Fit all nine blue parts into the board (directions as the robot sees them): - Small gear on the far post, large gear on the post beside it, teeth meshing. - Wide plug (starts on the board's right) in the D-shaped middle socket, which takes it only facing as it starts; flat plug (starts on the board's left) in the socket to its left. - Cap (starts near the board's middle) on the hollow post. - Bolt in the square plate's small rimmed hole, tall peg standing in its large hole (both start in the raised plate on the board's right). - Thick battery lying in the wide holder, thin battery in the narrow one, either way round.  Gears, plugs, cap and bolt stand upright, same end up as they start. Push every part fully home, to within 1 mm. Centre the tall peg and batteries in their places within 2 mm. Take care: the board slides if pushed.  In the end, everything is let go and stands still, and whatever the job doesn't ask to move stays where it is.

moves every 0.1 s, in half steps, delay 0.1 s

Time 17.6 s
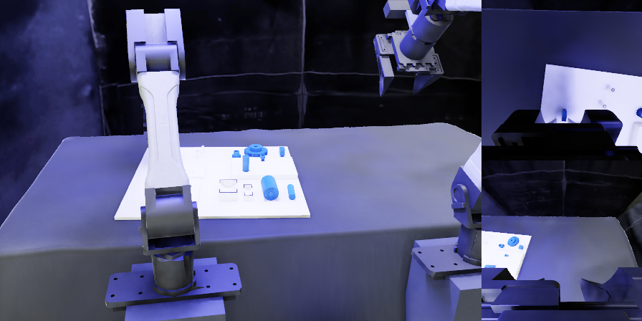C522 R587557493491571570599501512074 L451601510494596528599502514024

L507516511504510496500
L509516507505510494500
L509516507503510494500
L509516507505510494500
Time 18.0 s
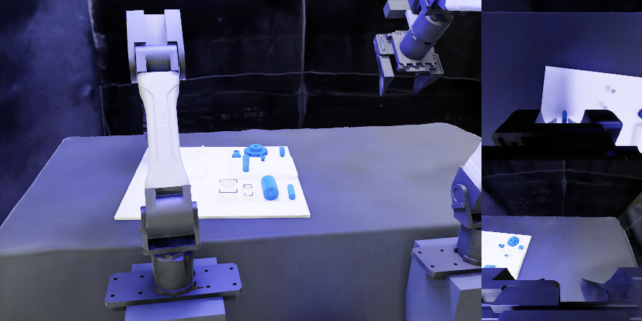C522 R587557493491571570599501512074 L451601511494596529599503513024

L508514505502508496500
L506508503502504496500
L504500504
hold
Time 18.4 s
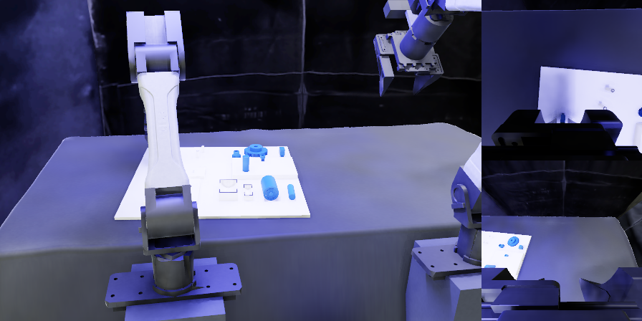C522 R587557493491571570599501512074 L452603511496595530600501510024

hold
hold
hold
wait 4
L498498498500500502476
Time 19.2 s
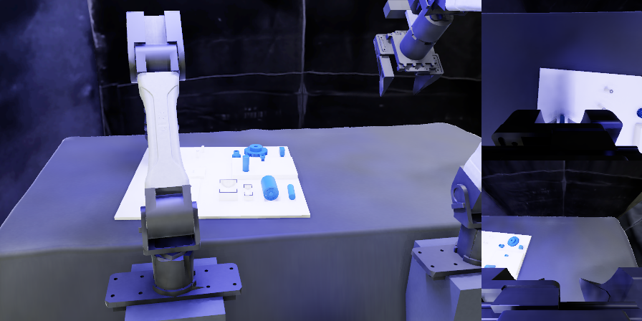C522 R587557493491571570599501512074 L452603512497595531600500509024

L498498498500500502476
L498498498500500500489
L500498498500500500494
L500498498500500502494
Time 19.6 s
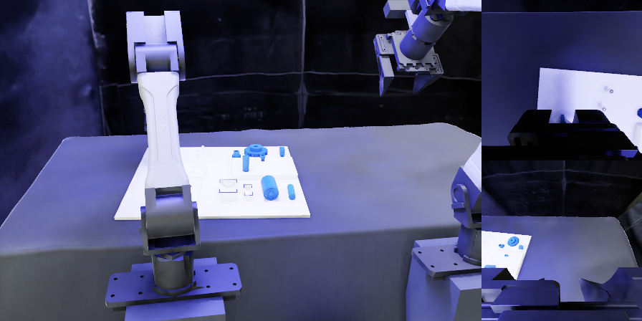C522 R587557493491571570599501512074 L452603512497595531600500509007

L500498498500500502494
L500482502504500502494
L498466504508500503494
L497448506512500503494
L497430508516500504494
L497422512518500504494
L497416512520500504494
L503436494511502509494
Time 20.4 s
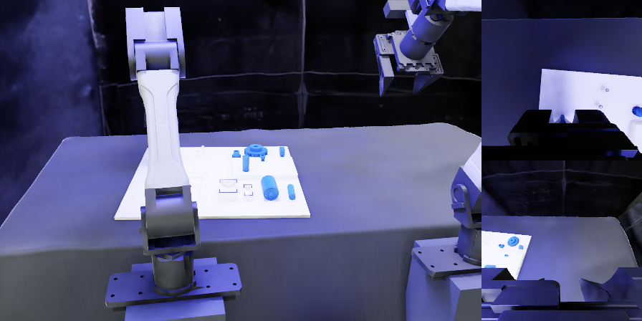C522 R587557493491571570599501512074 L452600512497594533600500509007

L507456475502504514494
L516476449491508523494
L517484439488510531494
L517480452491510529494
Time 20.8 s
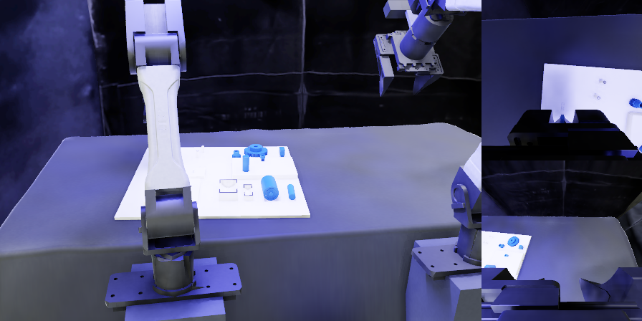C522 R587557493491571570599501512074 L453597506493595531600504508007

L512474463495508528494
L503468474499506526494
L499470472499506524494
L500470478500506522494
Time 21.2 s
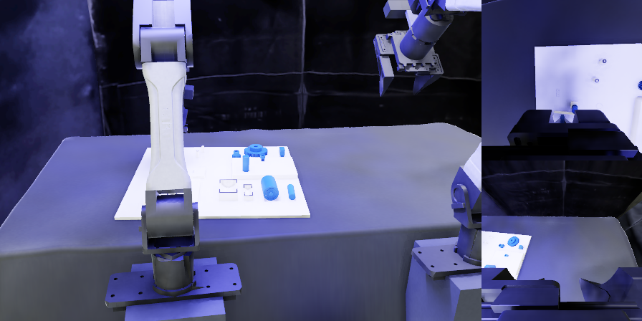C522 R587557493491571570599501512074 L456599499486596524599513503007

L502470486502506518494
L500474496504504517494
L498478500505504513494
L500482504507502511494
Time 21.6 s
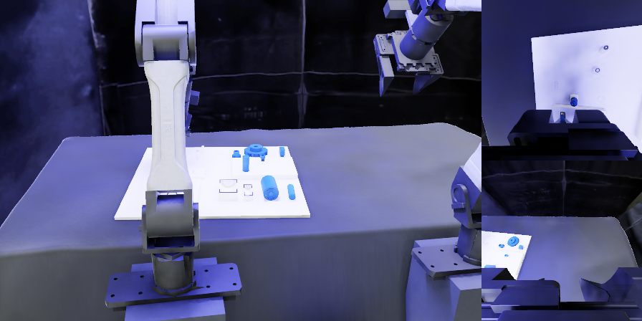C522 R587557493491571570599501512074 L456600494480596520598520500007

L499484506509502511494
L501486508509504509494
L501484510509504509494
L501484510507502507494
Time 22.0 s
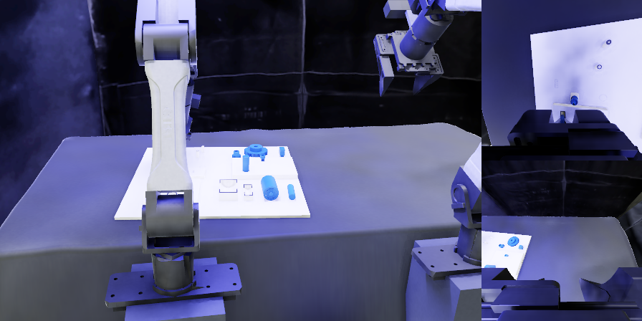C522 R587557493491571570599501512074 L456601493478596520597523500007

L501484510507502507494
L501484510506502505494
L501484510506502505494
L501484510506502505494
L501484510506502505494
L501484510506502505494
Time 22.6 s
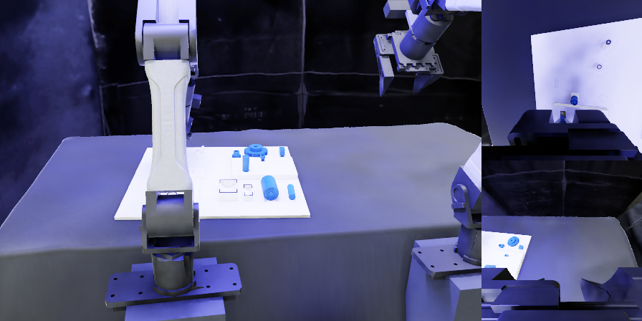C522 R587557493491571570599501512074 L456601493477595520597524499007

L501484508506502503494
L499486508
L499488506
L500494504
